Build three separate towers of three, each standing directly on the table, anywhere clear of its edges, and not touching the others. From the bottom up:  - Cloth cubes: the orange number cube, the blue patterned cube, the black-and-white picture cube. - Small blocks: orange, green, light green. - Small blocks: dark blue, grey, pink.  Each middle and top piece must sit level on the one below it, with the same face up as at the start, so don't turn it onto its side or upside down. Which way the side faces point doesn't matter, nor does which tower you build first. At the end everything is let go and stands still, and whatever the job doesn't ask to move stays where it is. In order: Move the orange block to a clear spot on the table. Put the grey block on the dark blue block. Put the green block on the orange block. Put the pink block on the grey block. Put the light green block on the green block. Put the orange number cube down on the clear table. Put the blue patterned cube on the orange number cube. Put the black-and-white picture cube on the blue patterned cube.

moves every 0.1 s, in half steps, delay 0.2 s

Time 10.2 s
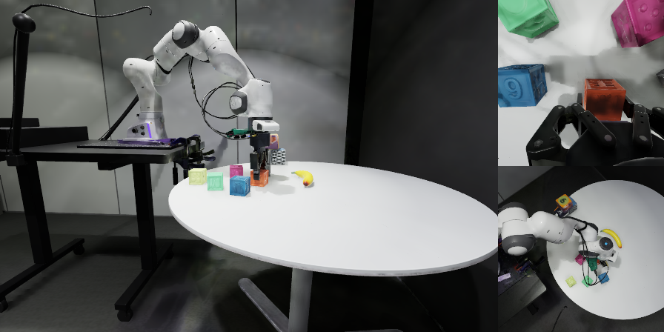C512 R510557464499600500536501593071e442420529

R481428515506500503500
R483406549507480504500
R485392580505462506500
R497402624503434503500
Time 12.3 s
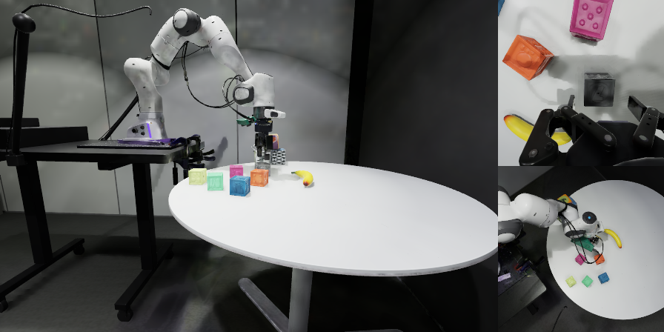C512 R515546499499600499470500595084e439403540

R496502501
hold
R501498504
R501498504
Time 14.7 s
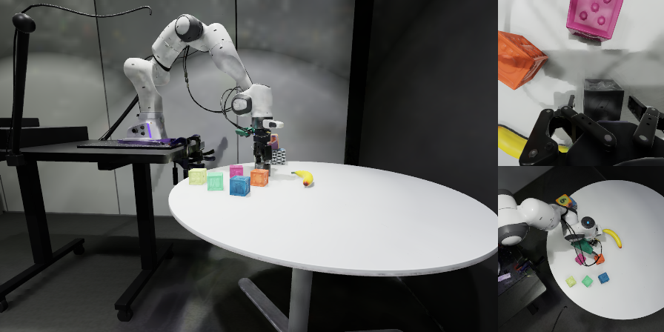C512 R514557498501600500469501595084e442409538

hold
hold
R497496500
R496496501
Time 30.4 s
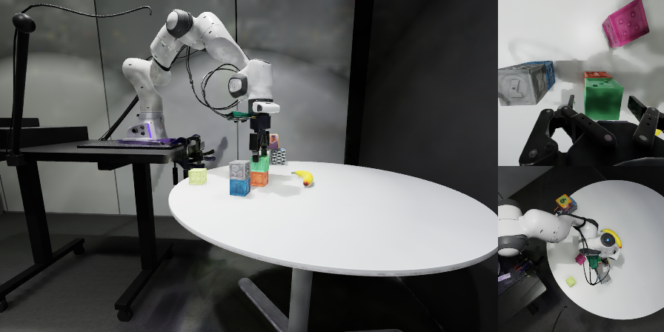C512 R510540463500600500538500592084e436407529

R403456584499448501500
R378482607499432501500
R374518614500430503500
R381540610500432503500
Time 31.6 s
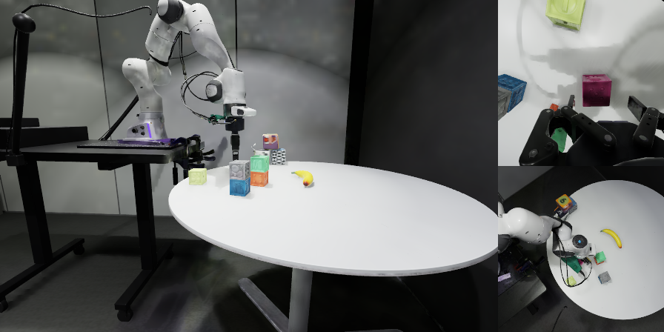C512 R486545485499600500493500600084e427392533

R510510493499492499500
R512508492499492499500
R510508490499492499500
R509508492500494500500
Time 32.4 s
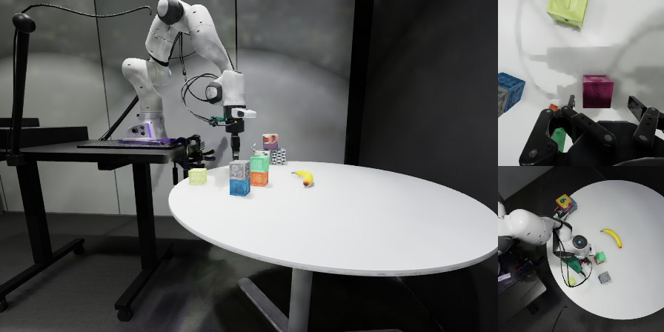C512 R486546485500600500490500600084e428393532

hold
hold
hold
hold
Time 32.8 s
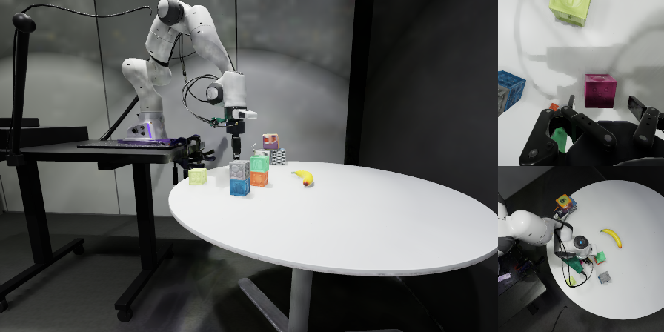C512 R487547484500600500490500599084e429395531

R497498503
R497498503
R497498503
R497498503
R497498503
R504506499499500499500
R511514495497500497500
R511530495
R511544495
R507554496
R503558497499500499500
R500548497
R502538496499502499500
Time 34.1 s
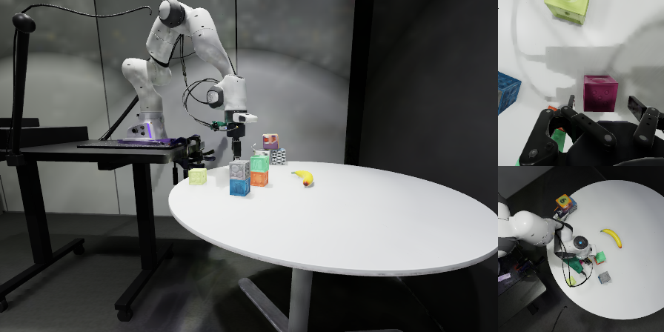C512 R487552485499600500489500599084e430397530

R504524493
R509514492
R512508492
R510506493
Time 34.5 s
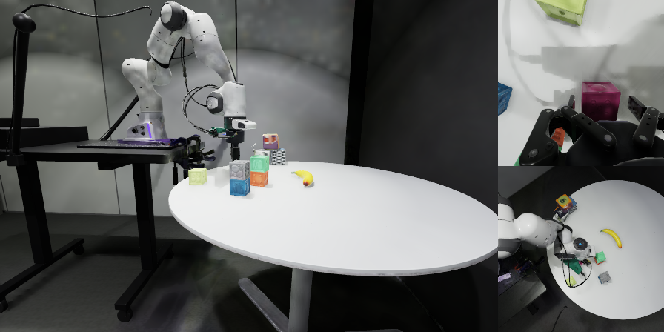C512 R485556486498600501489499599084e432400529

R510506493
R509506495
R506506495
R504506496
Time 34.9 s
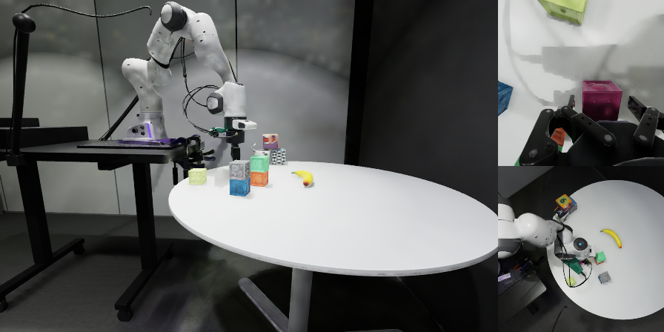C512 R486556485499600500489500599084e432401529

R503504497
hold
hold
hold
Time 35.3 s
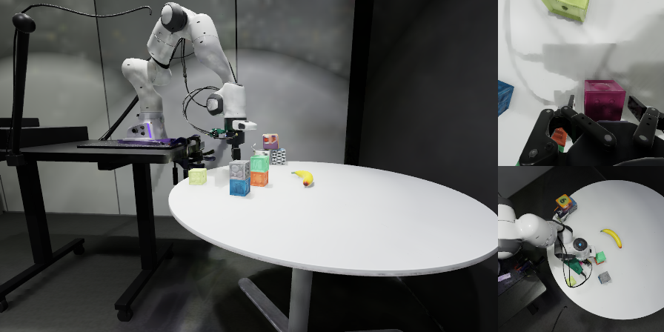C512 R487557485500600500490500599084e432401528

hold
hold
R500498503501500501460
R500498503501500501460
R499498501501500501460
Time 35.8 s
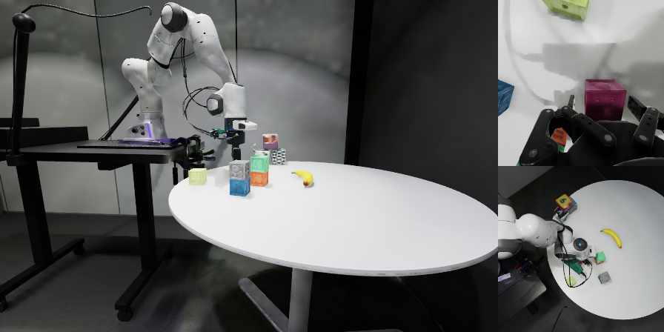C512 R487557485500600500490500599081e432401528

R499498501501500501460
R497498503501500501460
R497498503501500501460
R488484508503500503460
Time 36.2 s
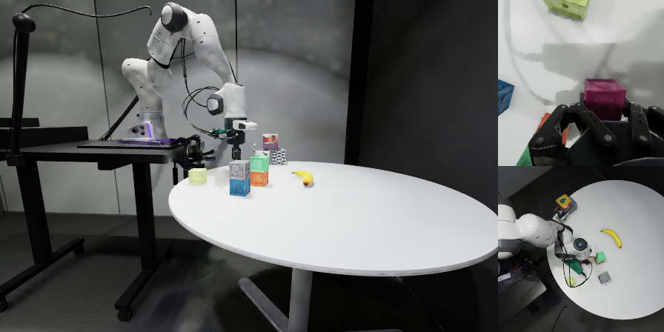C512 R487557485500600500490500599054e432401528

R478468515505500506460
R482428504505508506490
R486386488503514506490
R503350445499524501490
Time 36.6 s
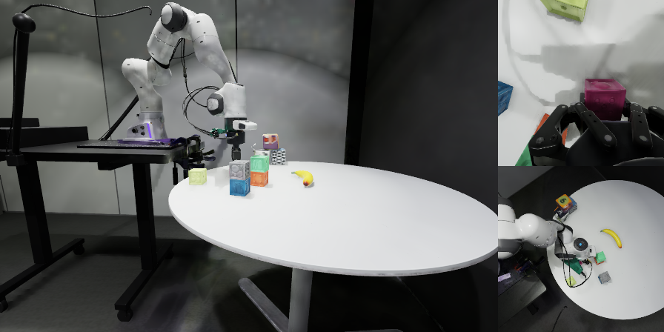C512 R486556485498600501491499600054e431399529

R515328411496528498490
R515342384496534498490
R511366372497536500490
R507404359500538500490
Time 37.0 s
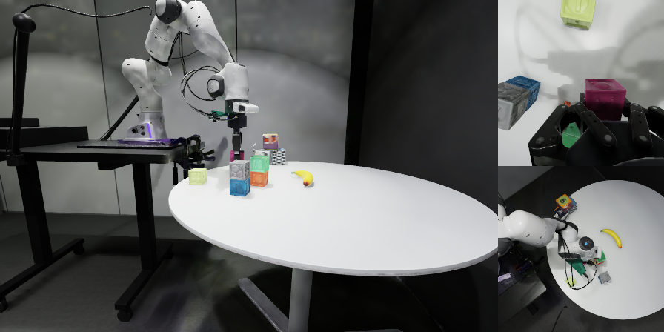C512 R489534474499600500504500600054e425392530

R508434349500538500490
R511466346500534503490
R517492346500530503490
R520532382500520503490
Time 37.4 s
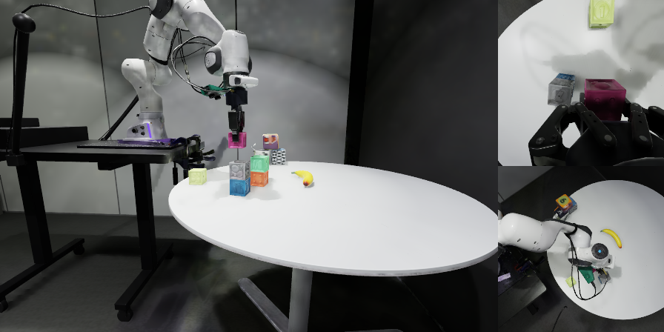C512 R490519452501600500523500597054e422391527

R521564417500514503490
R517572454500508503490
R515564478
R513542488
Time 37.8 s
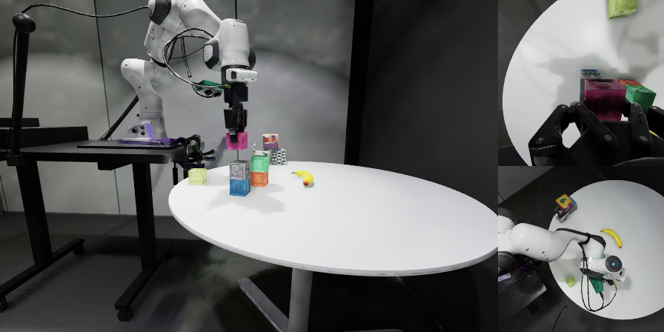C512 R491523438500600500532500595054e425399520

R512524489
R509510489
R507504490
R506502492
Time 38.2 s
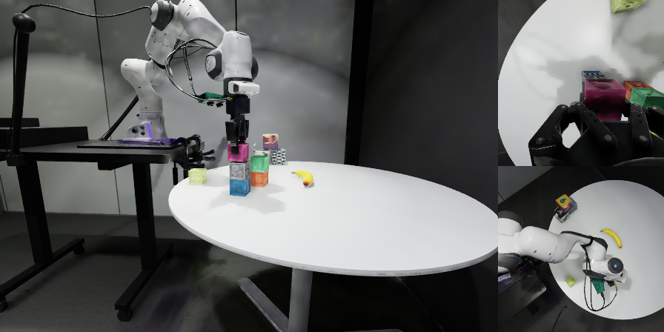C512 R492529438499600501533499594054e427404518

R504502493
R504502493
R503504494
R502502496
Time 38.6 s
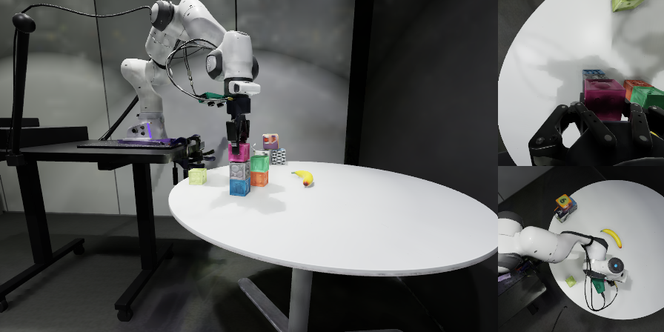C512 R492529437500600501533499594054e427405518

R500502497
hold
hold
hold
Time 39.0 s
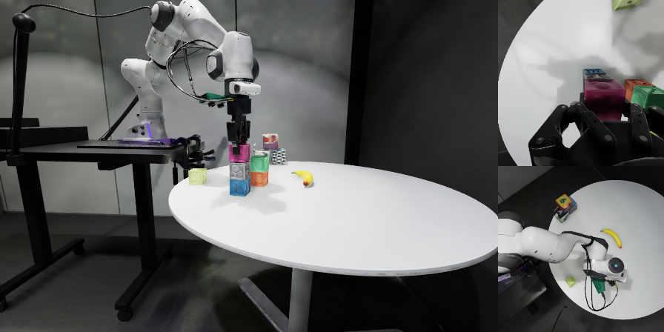C512 R493529437500600500533500594054e427405518

hold
R497500500499498501530
R497500500499498501530
R490488507503500503530
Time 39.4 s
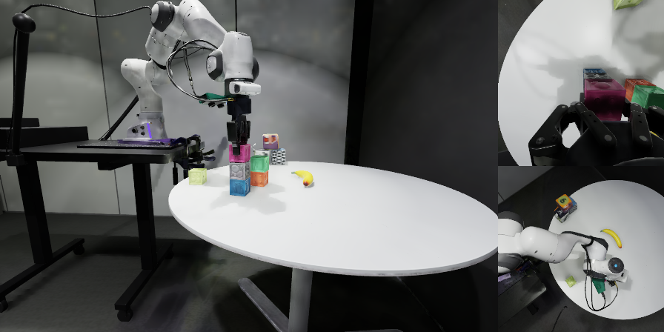C512 R493529437500600500533500594054e427405518

R483478516505500506522
R483454516505500506513
R483430516505498506500
R455418534501496504500
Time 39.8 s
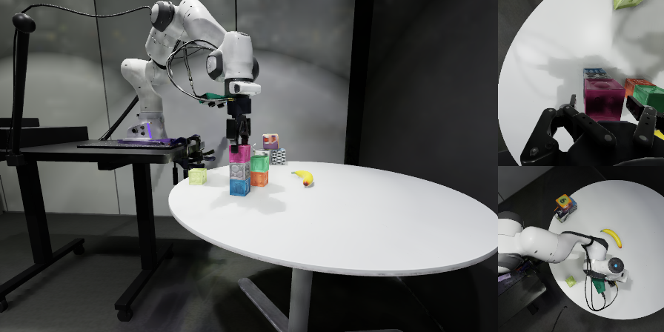C512 R493529437500600500533500594084e427404518

R426414553500492503500
R387440585500488503500
R361466607499484501500
R345498624499480501500
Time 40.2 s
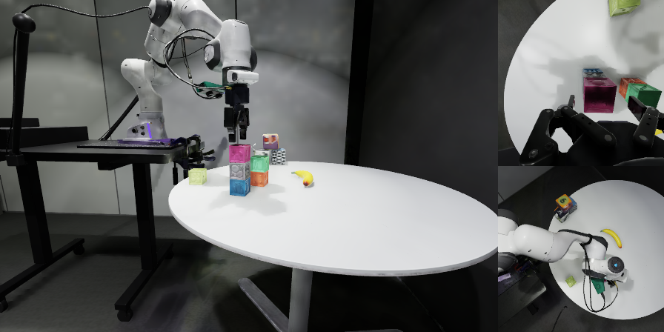C512 R488519439500600500532500595084e423397521

R341518634500478503500
R343542634500476503500
R351556627500476503500
R374576608499478501500
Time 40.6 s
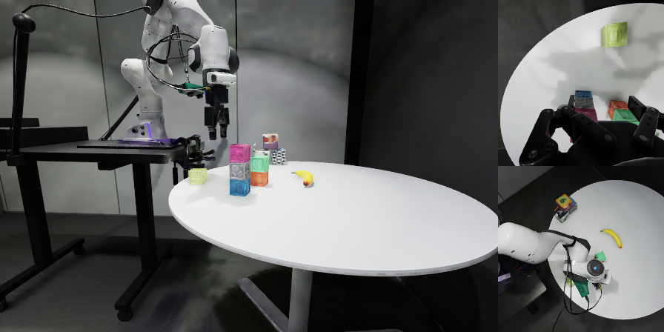C512 R469523453500600500525500597084e415386526

R396590590500480500500
R432586565501484499500
R461582540501488499500
R482564519501492499500
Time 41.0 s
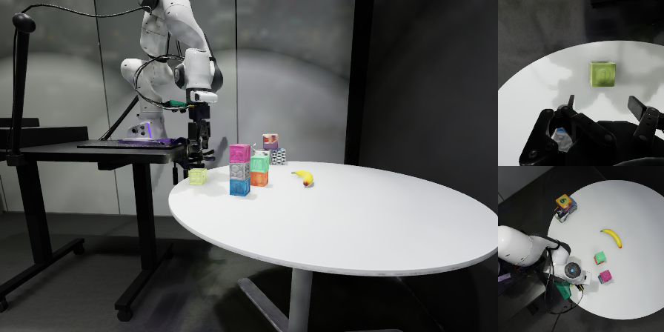C512 R453536466499600499517501599084e413383527

R493550510
R498534504
R501522501
R503512500
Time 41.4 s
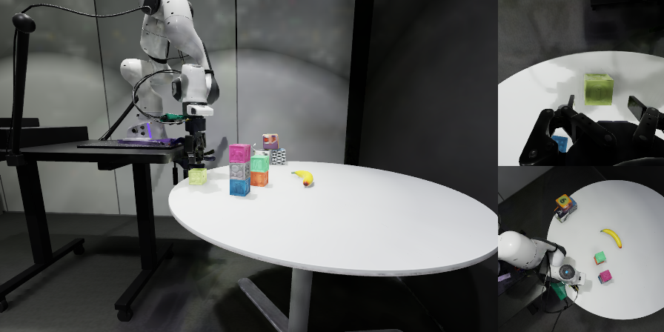C512 R451545469498600500515501599084e414387524

R501506499
hold
hold
hold
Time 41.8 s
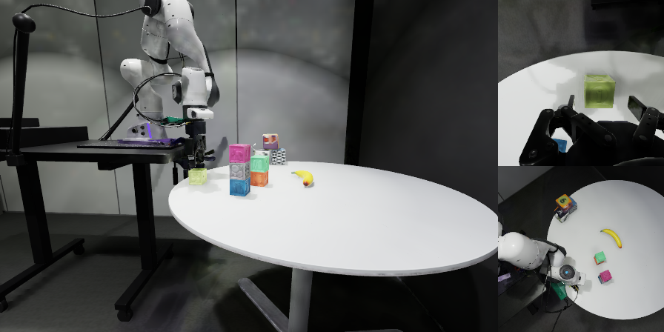C512 R451546468498600499515501599084e415388523

R503512500
R503522497500496497500
R502536496
R500546497
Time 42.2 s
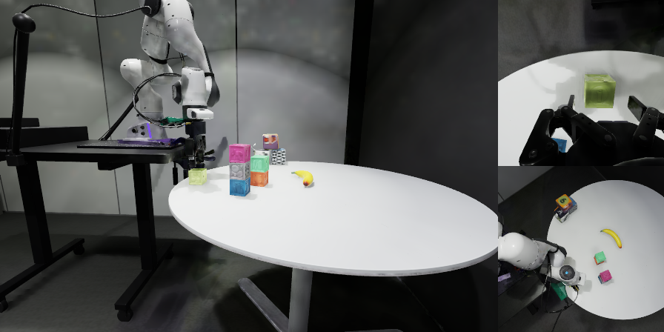C512 R451547468499600500514500599084e415389522

R499548499
R500548500
R500538500
R500528500
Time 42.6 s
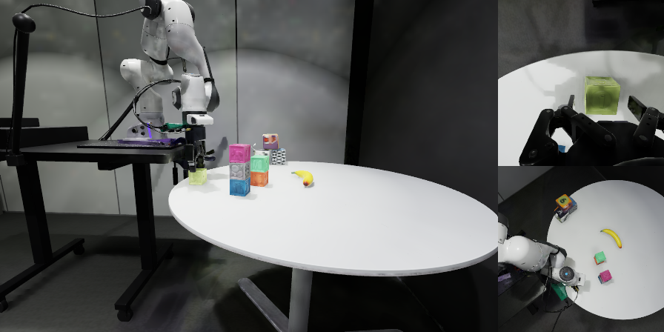C512 R451553468500600500514501599084e417393519

R501516499
R501506499
hold
hold
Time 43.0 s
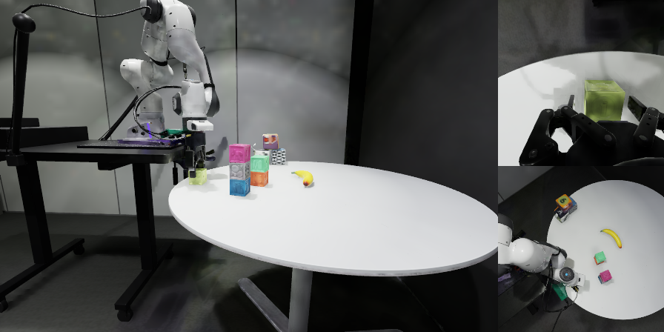C512 R451557469500600500514501599084e418396517

hold
hold
R500500500501500501460
R500498500501500501460
R499498501501500501460
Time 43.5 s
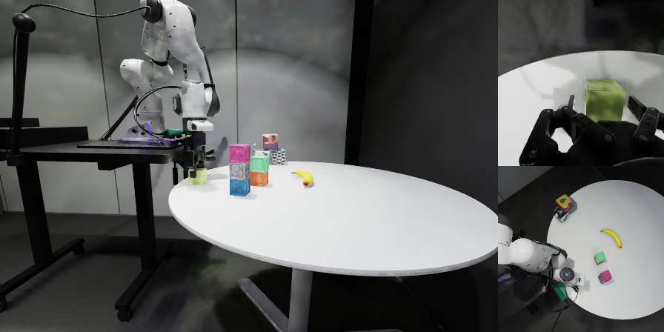C512 R451557468500600500513501599081e418396517

R499500501501500501460
R497500503501500501460
R497500503501500501460
R490484512506500503460
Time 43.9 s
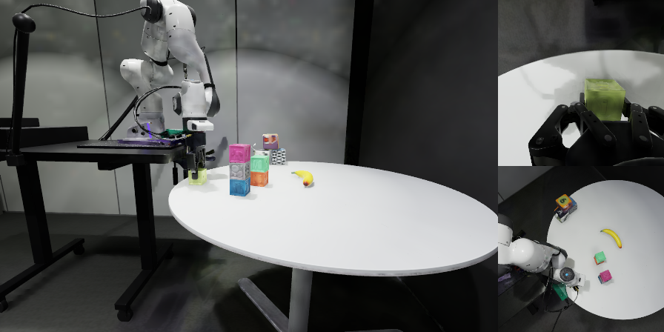C512 R451557468500600499513501599054e418396517

R482470525507500504460
R494430522507504504490
R508392517504506504490
R554352499500510500490
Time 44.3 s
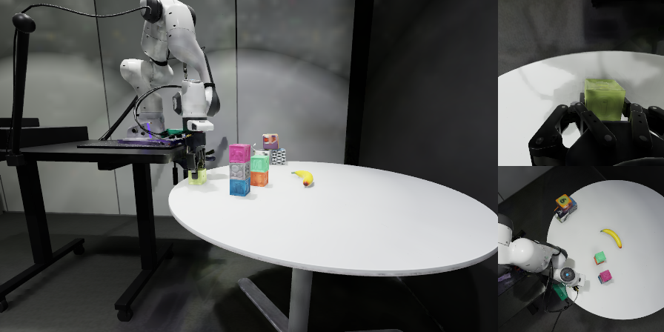C512 R450556469499600502513498599054e417393519

R594330488496514498490
R621340491496518498490
R630364492496520501490
R632398494496522504490
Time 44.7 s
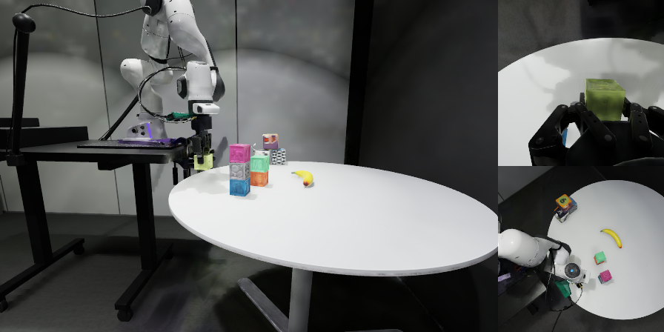C512 R463536467501600502518498598054e415386526

R633426490497522506490
R639450481496522507490
R646466474496520507490
R644494469497518508490
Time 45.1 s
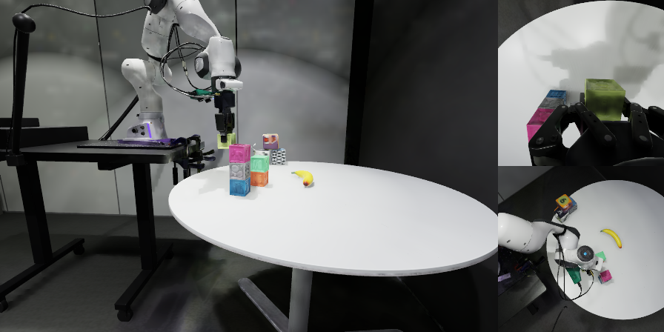C512 R485520468503600502528497596054e418384533

R641518466495516510490
R601550467495514510490
R566572471494510508490
R532572475496508507490
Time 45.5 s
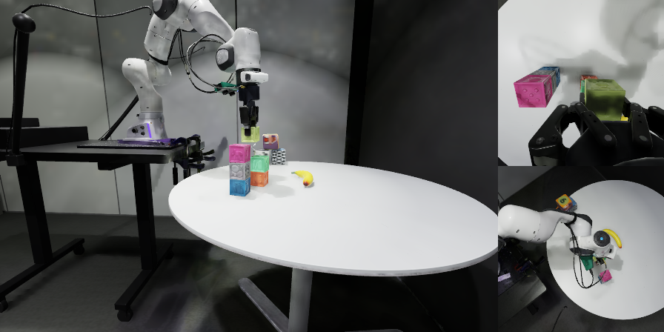C512 R506518467503600502534497594054e426391532

R513560479496506507490
R508538482496506504490
R506520483496504501490
R505508485494504500490
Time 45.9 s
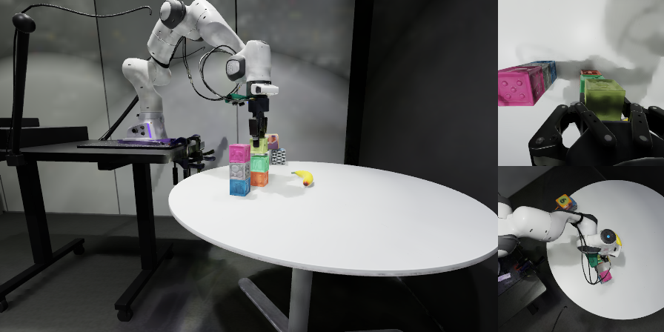C512 R509528466500600502535498594054e432399530

R505502485494504500490
R503500486494504500490
R503502486494504500490
R502502487496504501490
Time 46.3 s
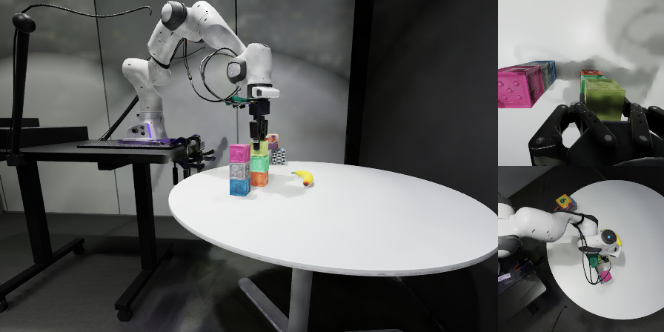C512 R510529465500600502535498594054e432401529

R502502487496504501490
R502502487496504501490
R502502490
R500502494
hold
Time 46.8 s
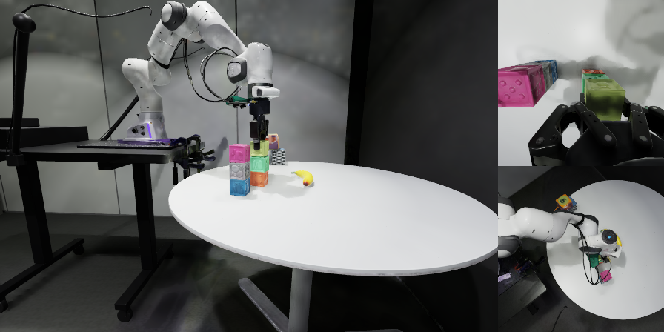C512 R510529464499600501537500593054e432401529

hold
hold
hold
R501500501500500500530
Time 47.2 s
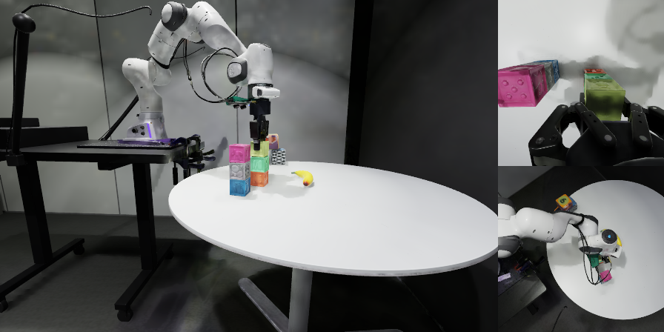C512 R510529464499600500537500593054e433401529

R500500500500500500530
R493486507501500501530
R484474512504500504522
R484448515504500504513
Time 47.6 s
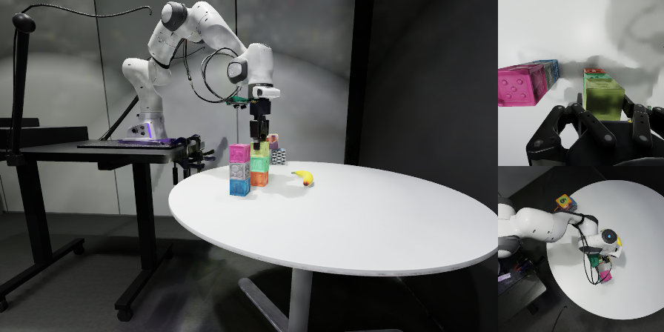C512 R510529464499600500537500593071e432401529

R483420516504500504500
R491396555504496504500
R495384593504492504500
R503394640503488503500
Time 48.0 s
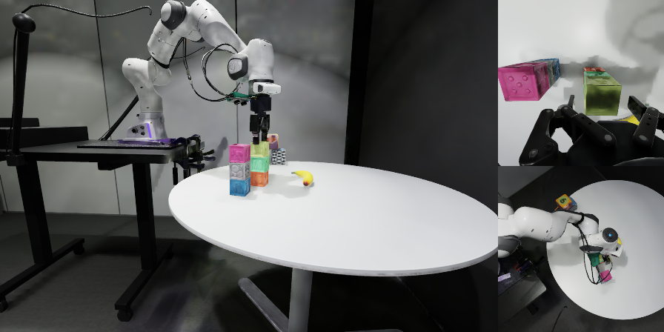C512 R511523464499600500537501593084e431398531

R508408674503486503500
R507428691501484501500
R505444694501484501500
R499460691500484503500
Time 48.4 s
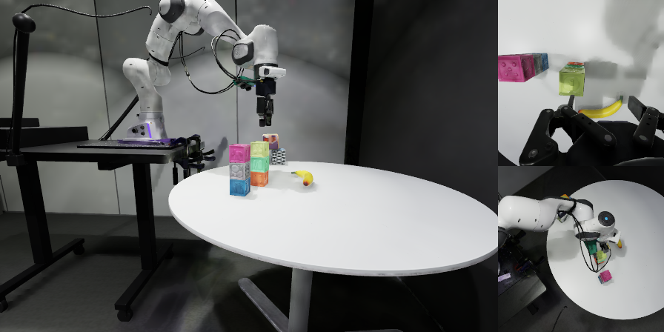C512 R518509483501600500530500595084e427389539

R496470685500484503500
R496480682500482503500
R498486678500482500500
R499494677500482500500
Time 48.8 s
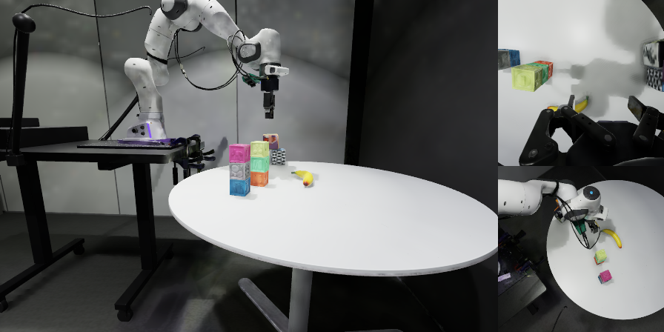C512 R523504512500600500521500598084e424383549

R499500674500482500500
R501508673500484500500
R504516670499484501500
R504530659499486501500
